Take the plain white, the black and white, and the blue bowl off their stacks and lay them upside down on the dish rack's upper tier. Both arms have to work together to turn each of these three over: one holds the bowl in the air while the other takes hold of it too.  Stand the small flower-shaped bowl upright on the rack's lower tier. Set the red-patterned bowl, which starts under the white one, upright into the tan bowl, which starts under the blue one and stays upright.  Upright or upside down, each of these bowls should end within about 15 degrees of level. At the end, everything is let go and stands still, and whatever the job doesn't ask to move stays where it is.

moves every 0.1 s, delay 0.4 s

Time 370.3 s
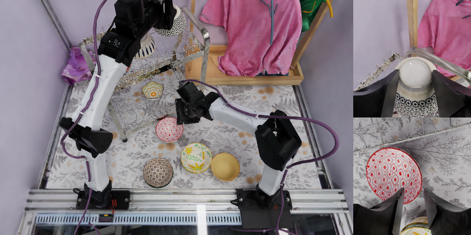C561 R501720369464585539593528526032 L491618416547504588588503453051

R504503499 L501506502
R502502498 L501505502
L501505501
L501505502
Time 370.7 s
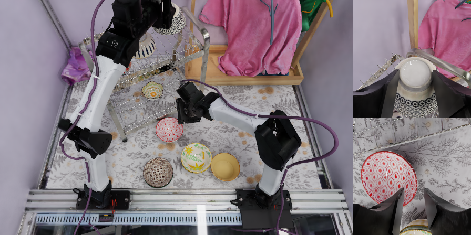C561 R503720370468585542594524525032 L490617415546503589588503454050

L501505502
R499506499 L504516503496500503490
R497513498 L506526504493501504490
R495517499 L510541505489501507490
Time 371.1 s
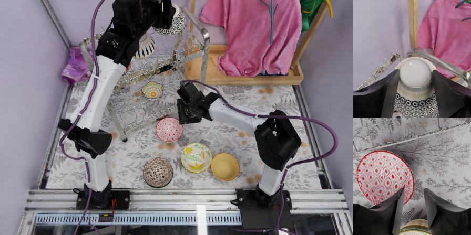C561 R503721370469585542594522525032 L490617415546503589589502454050

R493519501500500502500 L513554507485502509490
R490516503501500503500 L514555506486502509490
R488513503502500504500 L513555508487502508490
R488506504502500505500 L514550508489502507490
R488502503502500505500 L513541506491502506490
R489498503502500504500 L513531504494502504490
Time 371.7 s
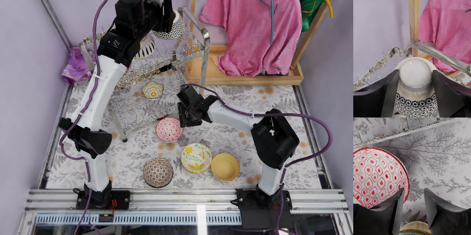C561 R505727369471587540595520524032 L490622416546510588589502454050

R490497502501500504500 L512530504494502504490
R491498501501500503500 L511527504495502504490
R491498501501500503500 L509518503497502503490
R492498501501500503500 L509514503498501502490
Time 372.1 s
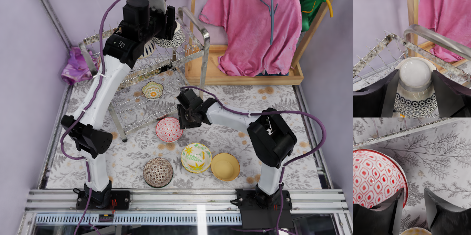C561 R504730369470587540595521525032 L491632417545520587588502453050

R494498501 L509514503498501502490
R496498501 L509513503498501502490
R498499500 L509511503
L508510503
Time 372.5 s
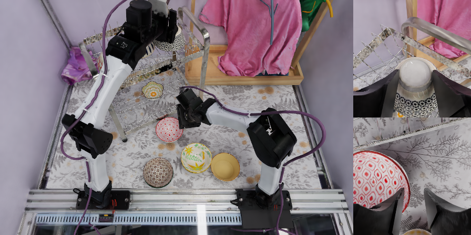C561 R503730370469586541594522525032 L492636417545523586588502453050

L506510504
L504509503
L503509503
L503509503
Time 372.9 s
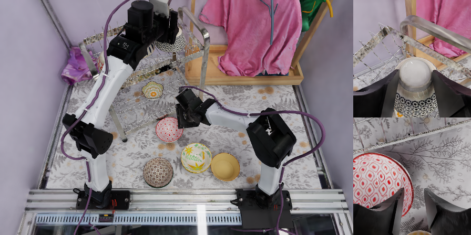C561 R502729370468585542594523525032 L493637417545524586588502453050

L503509503
L503509502
L503509502
L502509501
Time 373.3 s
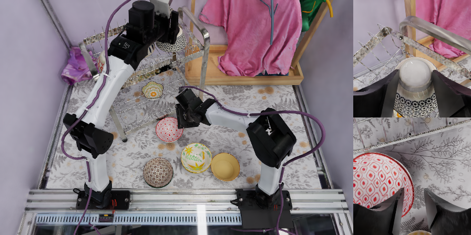C561 R502729370468585541594523525032 L493637417545523586588502453050

L500508498497501502490
L498507496497501502490
L498507495497501502490
L497507495497501502490
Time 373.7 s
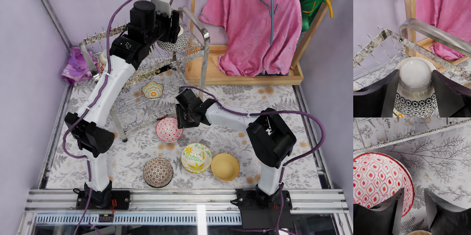C561 R502729370468585541594524525032 L494637419545522587588502453051

L497507496497501502490
L497506496497501502490
L497506496497500501490
L497506496497500501490
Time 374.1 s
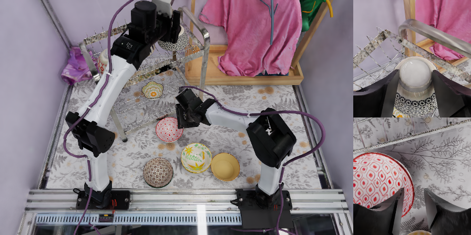C561 R502729370468585541594524525032 L495637419545522586588503453050

L498505496497500501490
L497505497
L498505497
L498505497
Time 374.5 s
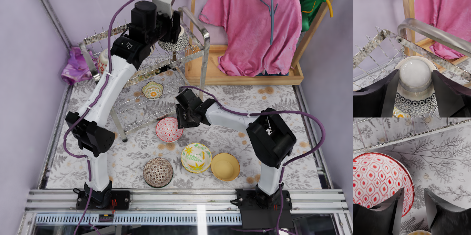C561 R502729370468585541594524525032 L495638419546522586588503452050

L499505497
L500504498
L500504499
L500503500
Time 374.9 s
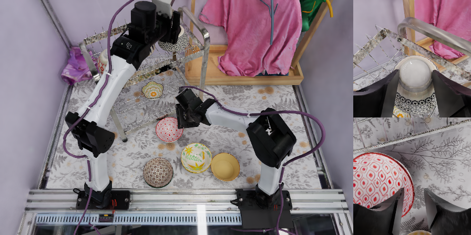C561 R502729370468585541594524525032 L495638418546523586588503452050

L499503501
L500502501
L500502501
L500502500
